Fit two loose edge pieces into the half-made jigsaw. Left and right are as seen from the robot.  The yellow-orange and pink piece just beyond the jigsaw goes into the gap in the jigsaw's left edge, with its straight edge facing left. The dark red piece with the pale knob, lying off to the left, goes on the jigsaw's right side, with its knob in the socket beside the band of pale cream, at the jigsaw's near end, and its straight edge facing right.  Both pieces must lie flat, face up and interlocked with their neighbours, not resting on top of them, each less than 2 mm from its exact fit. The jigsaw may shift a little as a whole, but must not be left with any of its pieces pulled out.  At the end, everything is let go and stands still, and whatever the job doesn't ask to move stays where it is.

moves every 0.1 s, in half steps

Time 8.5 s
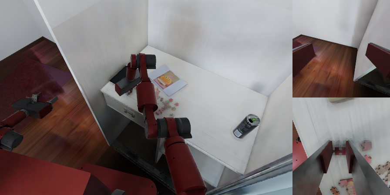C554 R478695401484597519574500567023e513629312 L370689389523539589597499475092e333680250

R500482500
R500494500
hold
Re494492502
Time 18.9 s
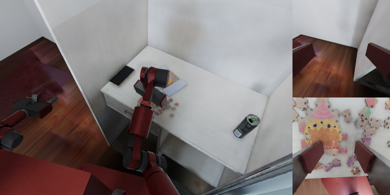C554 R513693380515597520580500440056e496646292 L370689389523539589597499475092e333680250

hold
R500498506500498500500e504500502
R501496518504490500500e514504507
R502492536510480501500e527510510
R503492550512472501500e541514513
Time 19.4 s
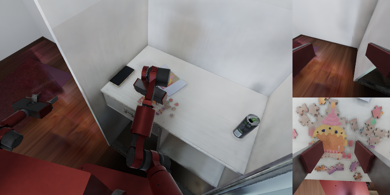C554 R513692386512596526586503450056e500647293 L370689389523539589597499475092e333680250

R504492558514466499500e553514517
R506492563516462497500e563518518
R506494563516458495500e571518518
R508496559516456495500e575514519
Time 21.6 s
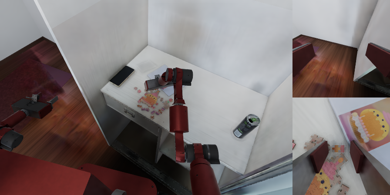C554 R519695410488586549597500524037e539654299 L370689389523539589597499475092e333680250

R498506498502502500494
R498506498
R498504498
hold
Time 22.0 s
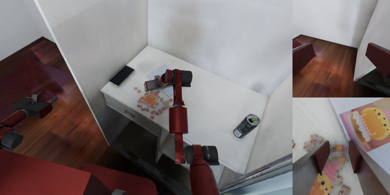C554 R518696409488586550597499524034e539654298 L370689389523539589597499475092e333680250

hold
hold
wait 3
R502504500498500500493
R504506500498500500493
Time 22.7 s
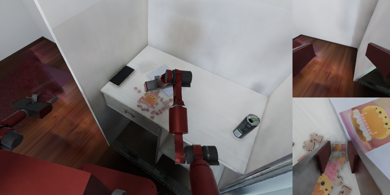C554 R519696409488586549597500523029e539654298 L370689389523539589597499475092e333680250

R502508500
R502506500
R502504500
hold
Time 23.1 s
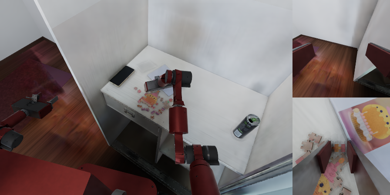C554 R519697409488586549597500523028e539654299 L370689389523539589597499475092e333680250

hold
hold
R500500500500500500493
R500500500500500500493
R500500500500500500487
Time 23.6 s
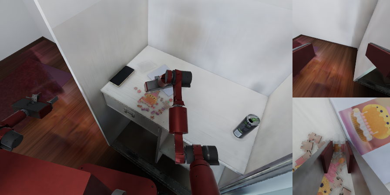C554 R519697409488586549597500524019e539654299 L370689389523539589597499475092e333680250

R500500500500500500488
R500500500500500500491
R500500500500500500493
R500500500500500500495
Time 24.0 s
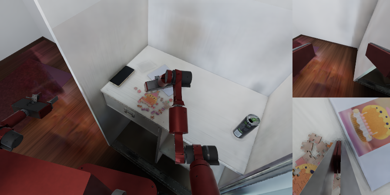C554 R519697409488586549597500524000e539654299 L370689389523539589597499475092e333680250

hold
hold
hold
R500488500
R500476500
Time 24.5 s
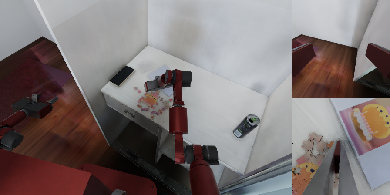C554 R519696409488587549597500524000e539654299 L370689389523539589597499475092e333680250

R500472500
R500482500
R500492502
hold
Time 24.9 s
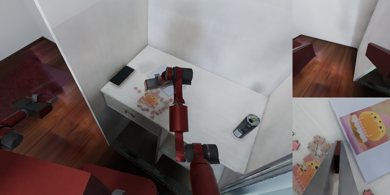C554 R519693409488586549597499524000e539653300 L370689389523539589597499475092e333680250

hold
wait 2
R502502500500500500540
R504504500500502500540
R504506498500502502530
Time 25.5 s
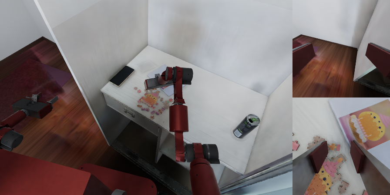C554 R519693409489586549597500523044e539653300 L370689389523539589597499475092e333680250

R502504500500500500510
R500504500
R500504500
R500506500
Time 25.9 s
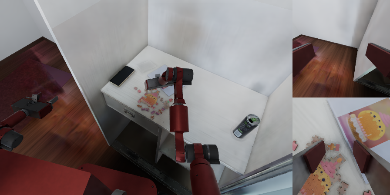C554 R519693409489586549597500523050e539653299 L370689389523539589597499475092e333680250

R500506500
R500504498
hold
hold
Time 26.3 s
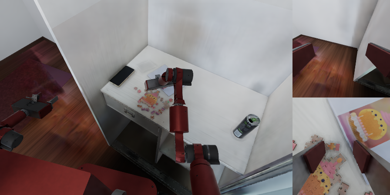C554 R519694409489586549597500523050e539654299 L370689389523539589597499475092e333680250

hold
hold
R498500504500502500493
R494500506500506500493
R494498504500506500487
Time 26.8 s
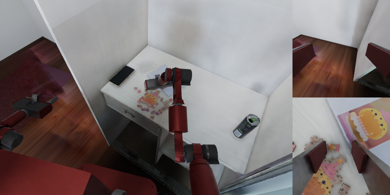C554 R519694410490586549598500520041e538653299 L370689389523539589597499475092e333680250

R494498504500506500489
R496500504
R494500504502504500500
R494498504502506500500
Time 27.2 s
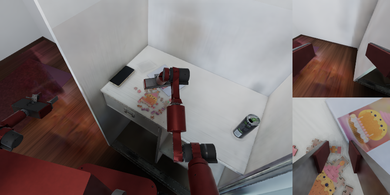C554 R518694411492586550599500516034e537653300 L370689389523539589597499475092e333680250

R496498504500506500500
R496500502
hold
R498500502500504500500
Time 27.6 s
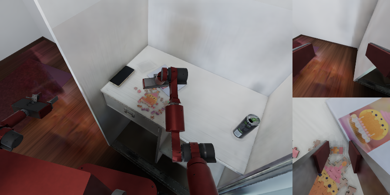C554 R517694411493586550599500514034e536653300 L370689389523539589597499475092e333680250

R496502504500506500500e482498499
R496502504500506500500e480498499
R494502502500506500500
R496504502500506500500
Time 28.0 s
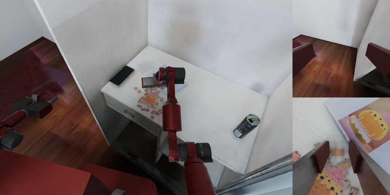C554 R516694412496586551600500509034e533652300 L370689389523539589597499475092e333680250

R496504502
hold
hold
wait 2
R500498500500500500493
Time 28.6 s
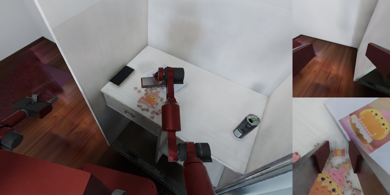C554 R516695412496586551600500508032e532652300 L370689389523539589597499475092e333680250

R500500500500500500493
R500500500500500500487
R500500500500500500487
R500500500500500500488
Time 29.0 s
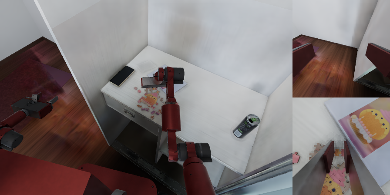C554 R516695412496586551600500508014e532652300 L370689389523539589597499475092e333680250

R500500500500500500490
R500500500500500500493
R500500500500500500495
hold
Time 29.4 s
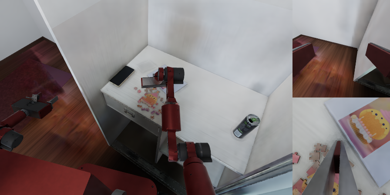C554 R516695412496586551600500508000e532652300 L370689389523539589597499475092e333680250

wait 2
R502506498
R504512498
R502512498
R500510498
R500504508
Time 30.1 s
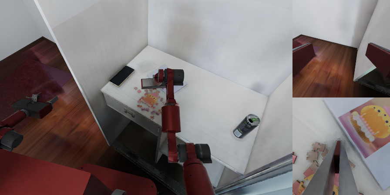C554 R516696412496586551600500508000e532653300 L370689389523539589597499475092e333680250

R501502516
R501500520
R499500520
R495500516
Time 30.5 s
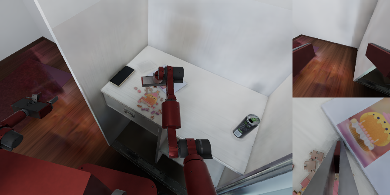C554 R516696416496586551600500508000e532649303 L370689389523539589597499475092e333680250

R489500511
R485500509
R485500509
R487500509
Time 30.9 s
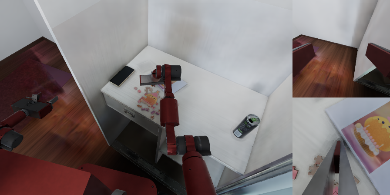C554 R514696418496586551600500508000e531647304 L370689389523539589597499475092e333680250

R488500507e480490505
R492500503e482494501
R490500503
R490500505
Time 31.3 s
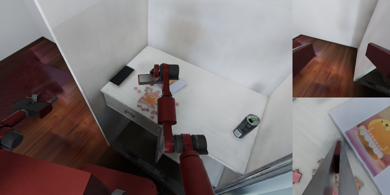C554 R512696419496586551600500508000e528646305 L370689389523539589597499475092e333680250

R490500505
R496488504
R500476502
R500484500
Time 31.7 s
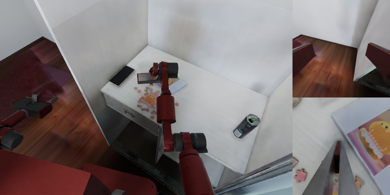C554 R511695419496586551600500509000e528644306 L370689389523539589597499475092e333680250

R498498498496500500532
R498504496490500499532
R498502496488500499513
R498500498488500499500
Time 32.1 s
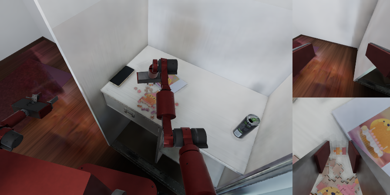C554 R511695419496589544600500508033e527640309 L370689389523539589597499475092e333680250

R498502498492500500500
R498502500494500500500e487482509
R498506500e487482509
R496502500496500500500
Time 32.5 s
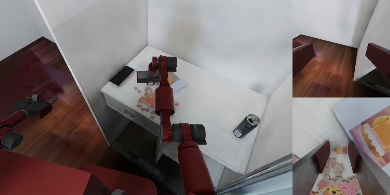C554 R510696418497591540600500508033e526636311 L370689389523539589597499475092e333680250

hold
hold
hold
hold
R504506502
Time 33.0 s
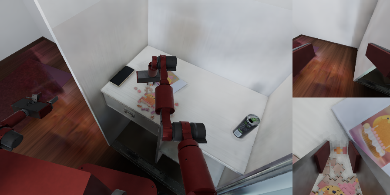C554 R510696418497592540600500508033e526635312 L370689389523539589597499475092e333680250

R504510502
R502506502
R502504500
R502504500
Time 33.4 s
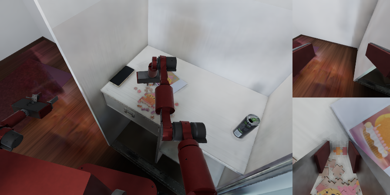C554 R510697419497592540600500508033e526635312 L370689389523539589597499475092e333680250

hold
hold
hold
hold
R500502500500498500493
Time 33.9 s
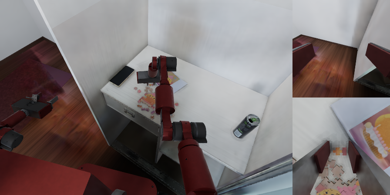C554 R510697419497592540600500509030e526635312 L370689389523539589597499475092e333680250

R498502500500498500493
R500500500500500500487
R500500500500500500487
R500500500500500500487
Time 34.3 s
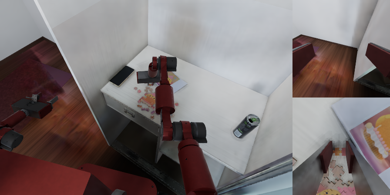C554 R510697419496592540600500509023e526635312 L370689389523539589597499475092e333680250

R500500500500500500493
R500500500500500500493
R500488500500500500493
R500476500
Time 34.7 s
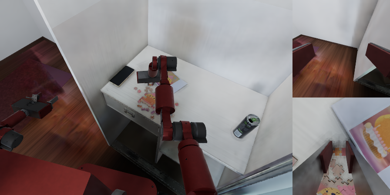C554 R510696418497592540600500509023e526635312 L370689389523539589597499475092e333680250

R500472500
R500480500
R500492500
hold
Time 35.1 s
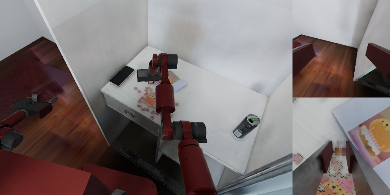C554 R511693418497592540600500509023e526634312 L370689389523539589597499475092e333680250

Re490500497
Re490500497
hold
hold
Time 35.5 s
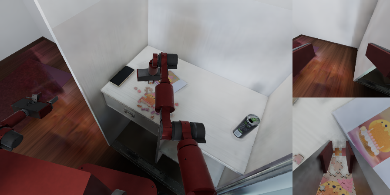C554 R511693419496592540600500509023e525634312 L370689389523539589597499475092e333680250

hold
hold
hold
hold
